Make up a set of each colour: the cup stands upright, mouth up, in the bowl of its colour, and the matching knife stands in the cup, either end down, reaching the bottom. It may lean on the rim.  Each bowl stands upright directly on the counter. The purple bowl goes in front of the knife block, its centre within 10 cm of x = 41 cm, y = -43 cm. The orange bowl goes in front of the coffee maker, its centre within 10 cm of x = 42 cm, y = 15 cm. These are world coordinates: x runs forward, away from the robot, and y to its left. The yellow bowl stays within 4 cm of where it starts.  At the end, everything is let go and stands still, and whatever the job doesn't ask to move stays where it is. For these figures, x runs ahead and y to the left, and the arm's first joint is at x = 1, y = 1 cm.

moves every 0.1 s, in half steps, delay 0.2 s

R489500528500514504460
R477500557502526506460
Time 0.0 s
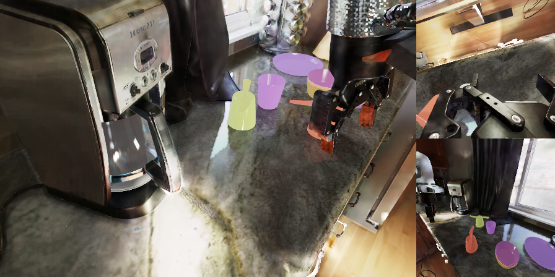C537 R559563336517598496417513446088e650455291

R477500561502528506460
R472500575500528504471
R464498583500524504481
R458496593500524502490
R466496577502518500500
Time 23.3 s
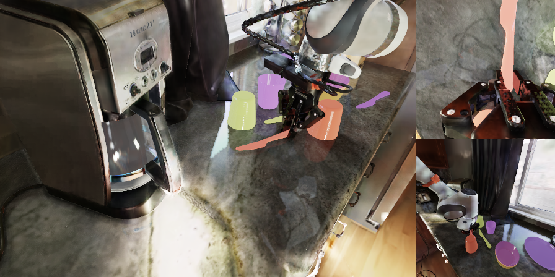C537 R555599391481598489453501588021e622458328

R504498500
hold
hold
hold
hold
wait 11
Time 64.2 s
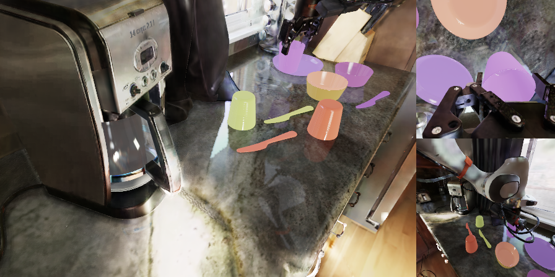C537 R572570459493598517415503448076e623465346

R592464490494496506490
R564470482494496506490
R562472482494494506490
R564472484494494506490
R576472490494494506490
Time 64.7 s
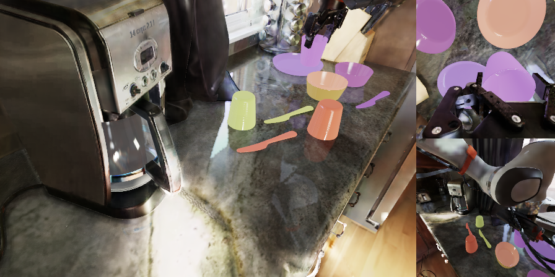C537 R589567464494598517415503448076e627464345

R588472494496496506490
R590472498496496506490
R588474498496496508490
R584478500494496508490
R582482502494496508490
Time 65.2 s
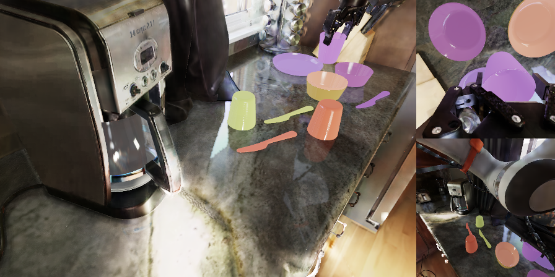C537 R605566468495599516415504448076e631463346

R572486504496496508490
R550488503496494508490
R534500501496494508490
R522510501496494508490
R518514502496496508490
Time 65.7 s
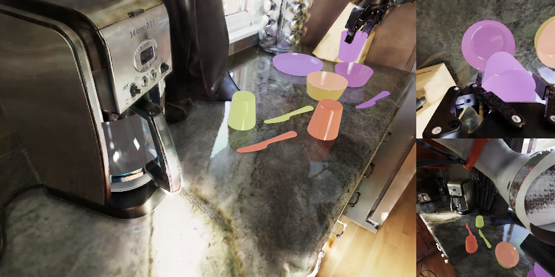C537 R621565470494599516415503448076e634463347

R514514504498496508490
R512508504498496508490
R508504506500496508490
R508502506502496508490
R506500506502496508490
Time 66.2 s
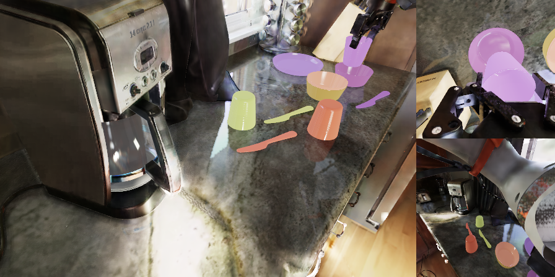C537 R626569470494599514415502447076e635465349

R506500506502496508490
R506500506502496508490
R502496504502498508490
R498492504502498508490
R494490502502498508490
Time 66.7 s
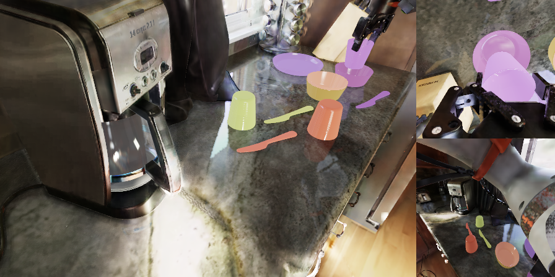C537 R628572471494599513415502447076e635466350

R492488502502496508490
R492488502502496506490
R492488502502496506490
R494488500500498506490
R498492498
R498494496
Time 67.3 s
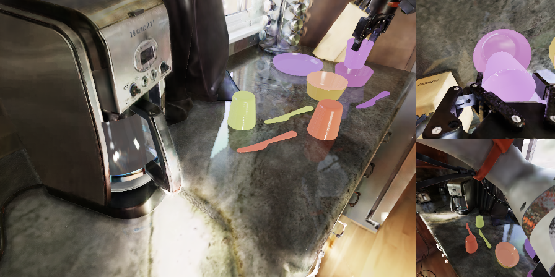C537 R628572472493599514416501446076e636466351

R498496494
R496496494
R496496494
R498498494
R500498494
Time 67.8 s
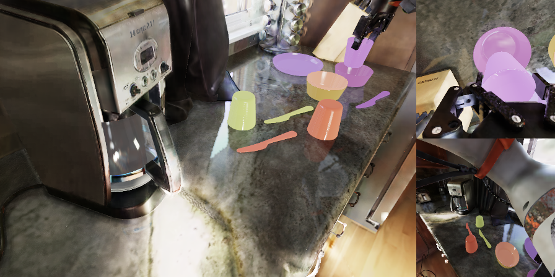C537 R628571472491599515416500446076e636466351

R502498494
R502498496
R500498496
R500498498
hold
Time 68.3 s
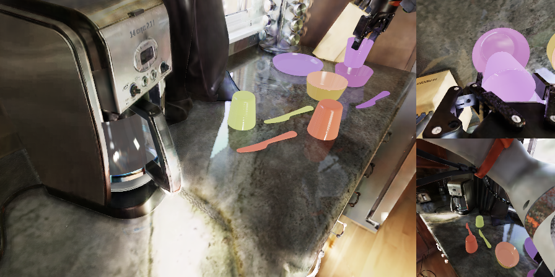C537 R628571472491599514416500446076e636466350

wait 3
R506496492
R510492484498500500490
R510522484
R508554486
R504568490
R502570500
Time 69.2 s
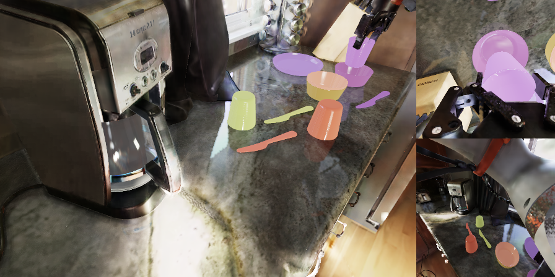C537 R629570471491599513416499446076e636465350

R500564508
R500552512
R502542514
R502532514
R502526514
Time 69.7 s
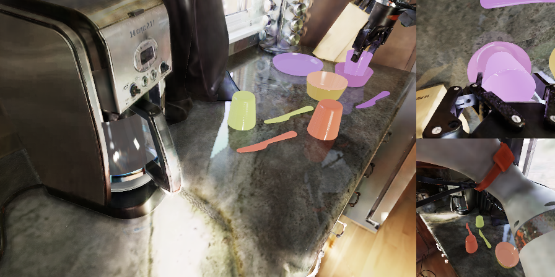C537 R629581468491599511416498446076e636467352

R502522514
R502520512
R502518512
R502516512
R500514512504498500514
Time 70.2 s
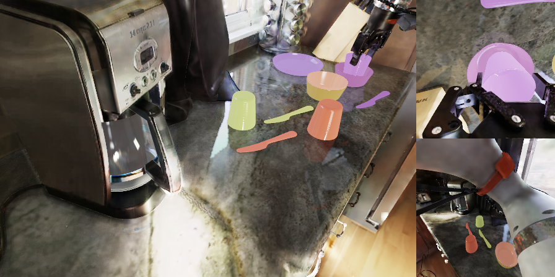C537 R629583468491599511416498446076e636468353

R500514512504498500513
R500514510504500500513
R502510508502500500506
R502506504
hold
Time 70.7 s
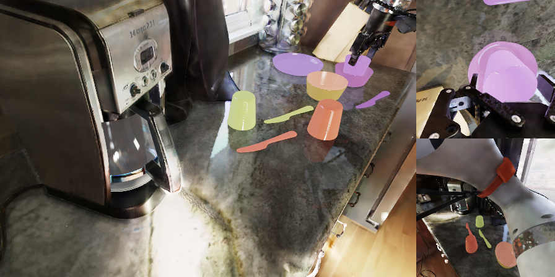C537 R629584469491599512416499446088e636468354

hold
R498496500
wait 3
R500478500
R500460500
R500436498
R500418494
R485420468490510496460
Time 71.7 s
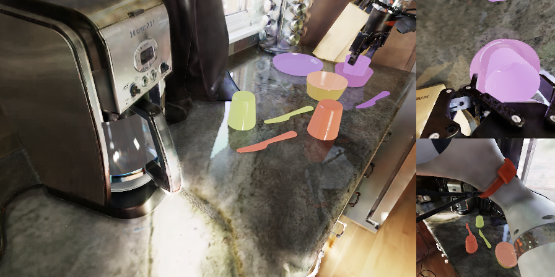C537 R629583471490599514416499446088e636468354

R471428445484518494460
R469448441484522492460
R458470431484522490460
R460488427484520490461
R464500425486520490471
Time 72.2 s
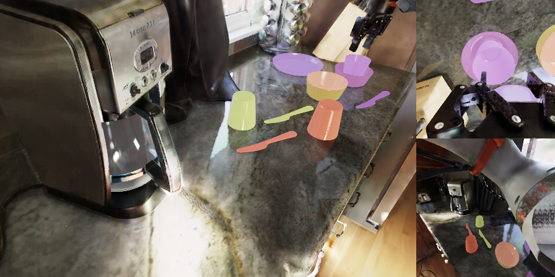C537 R623570467490599510413496451060e635464348

R474502433488516492481
R482500438488516492491
R489498444488516492500
R493498450490516490500
R495498454490514490500
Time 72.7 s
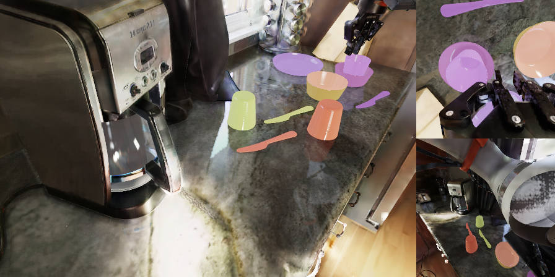C537 R615571460491599505409494458026e634463345

R495498458492512490500
R497498460492512492500
R499498462492512492500
R499496462492510492500
R501496464492510492500
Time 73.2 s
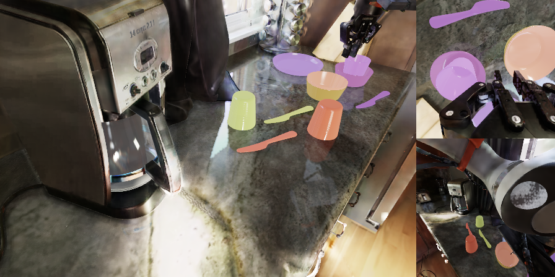C537 R611571455492600501407493465026e633462344

R505494470494508492500
R507494474496506492500
R511494476496504492500
R511494476496504492500
R511496476496504492500
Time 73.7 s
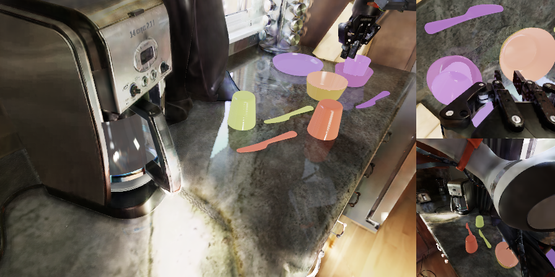C537 R610571454492600500406492468026e633462343

R510494480498504494500
R506496486
R504498492
R504500498
R504502502
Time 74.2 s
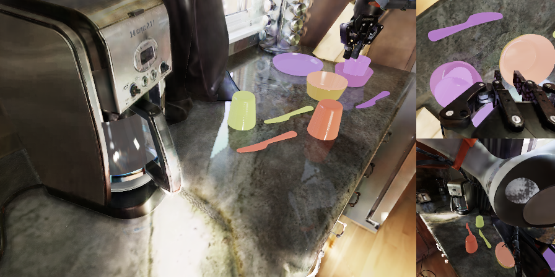C537 R611571451495600498405494470026e633461342

R502502504
R500502504
hold
hold
hold
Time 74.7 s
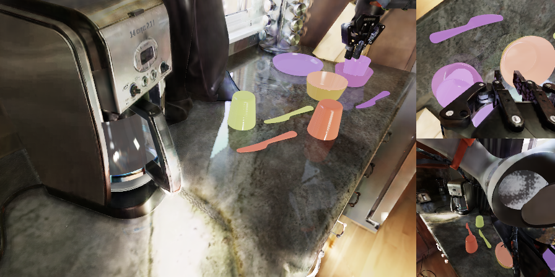C537 R611571450495600498405495470026e633461341

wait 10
R498530504
R496560504
R494586504
R494576500
R494566498
R492552498
R492532498
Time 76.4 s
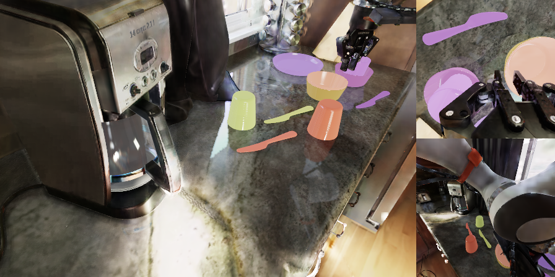C537 R611581451496600497405496470026e631463346

R492522496
R492510496
R492504494
R492502494
R492502494
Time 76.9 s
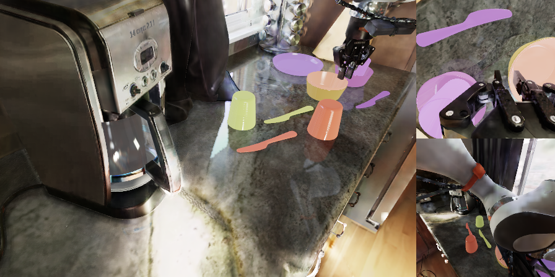C537 R611587451497600497405496470026e630465349

R492502494
R492502494
R492500492
R494498494
R496496494
R500494496
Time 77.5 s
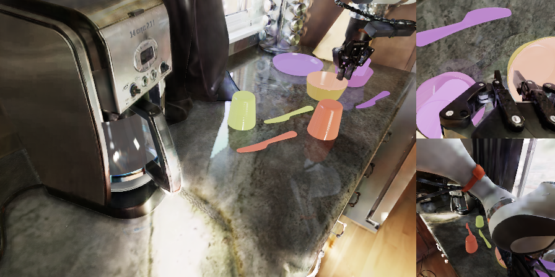C537 R610588451496600498405495470026e630465348

R502492496500498500474
R502492496500498500474
R502494498500500500478
R502498498498500500488
hold
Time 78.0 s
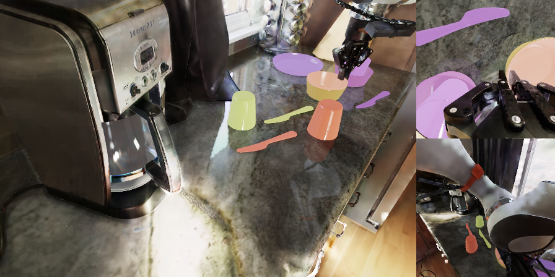C537 R610587451495600498405495469008e631465348

hold
hold
hold
hold
hold
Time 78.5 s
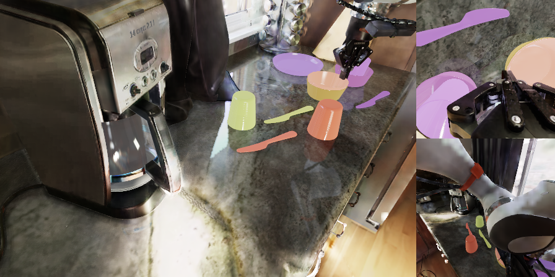C537 R610587451495600498405495469003e631464348

hold
R502482498
R502464496
R502428498
R502398500
R502414502
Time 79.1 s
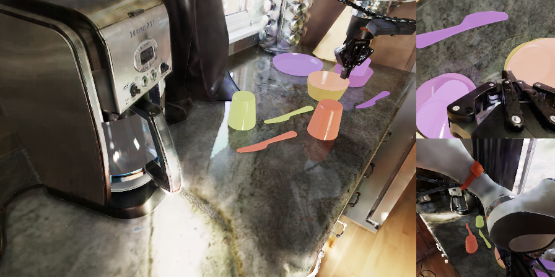C537 R610586450495600497405494469003e631464347

R504444502
R506478502
R508498502
R508504504
R508504504
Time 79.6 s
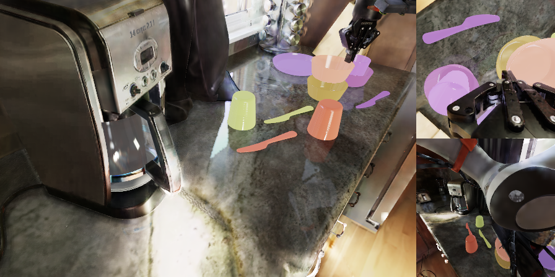C537 R609573449493600497405493469003e633461342

R508504504
R506504504
R504504504
R502504504
R500502504
hold
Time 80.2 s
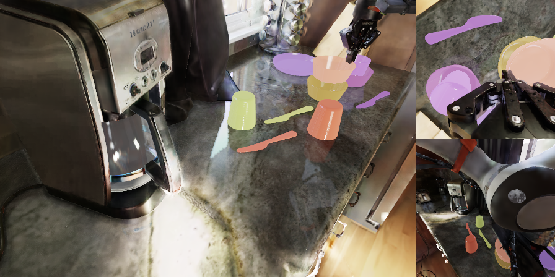C537 R610573449495600497405494469003e633461342

R498500504
R498498504
R498498504
R498500504
R498498504
R498498504
R498500504
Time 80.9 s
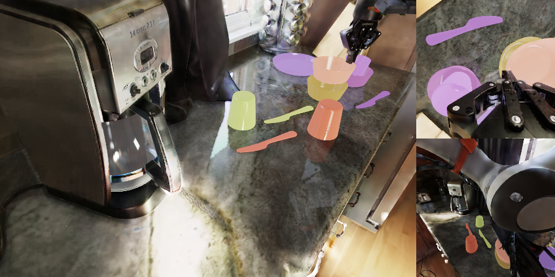C537 R611574449495600497405494469003e633461342

hold
hold
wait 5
R483476468
R468454435
R458448409
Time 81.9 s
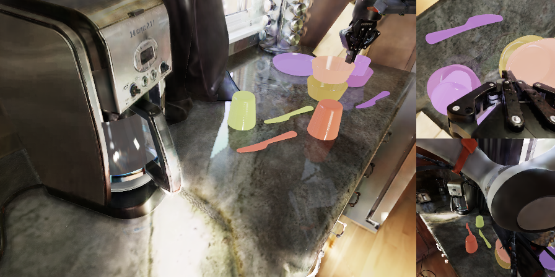C537 R610574450495600498405495469003e632461341

R457446387
R463454379
R467464375
R469472375
R471476377
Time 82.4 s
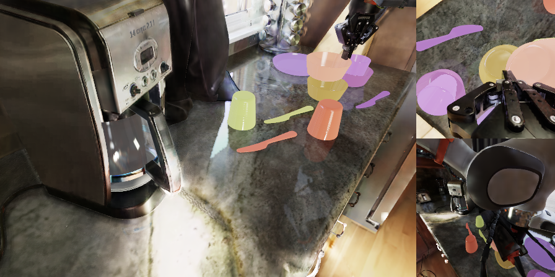C537 R602568441495600499405495469003e633458333

R471478377
R471480377
R471482379
R471486381
R471488381
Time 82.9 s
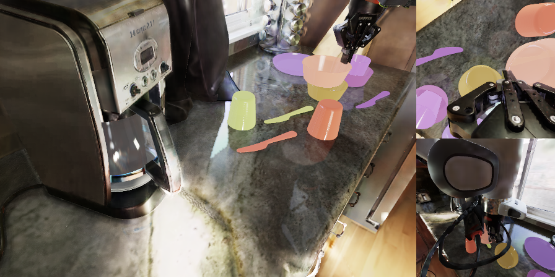C537 R593564423495600498405494469003e636454319

R473490383
R473492383
R471496383
R471498385
R469502385
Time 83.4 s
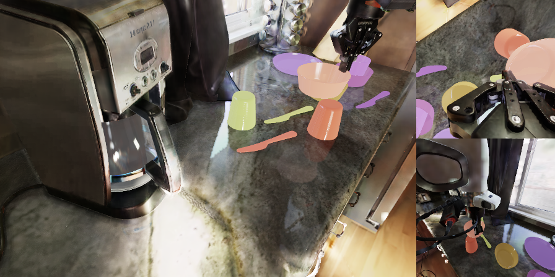C537 R585562406496600498405495469003e639453308

R469504385
R469508387
R469514389500502506498
R469518391500502506498
R469522397502504506498
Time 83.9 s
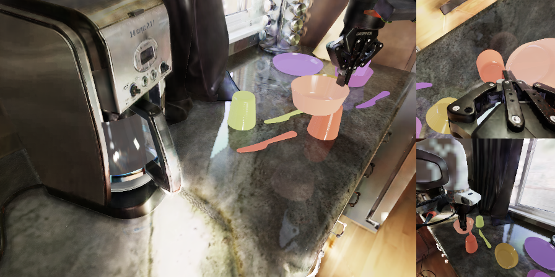C537 R577563388497600497405496468003e643453298

R472532401502504506498
R474542405
R478548409
R486562424
R493568442
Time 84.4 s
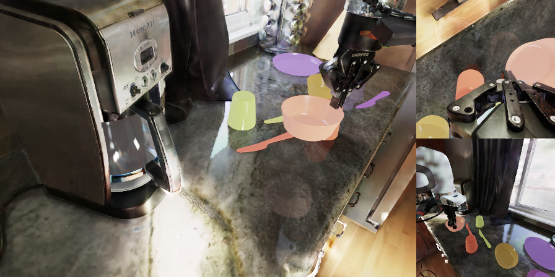C537 R569569372495600498405495468003e646454292

R499568456
R501564466
R501548476
R502542482
R502536486
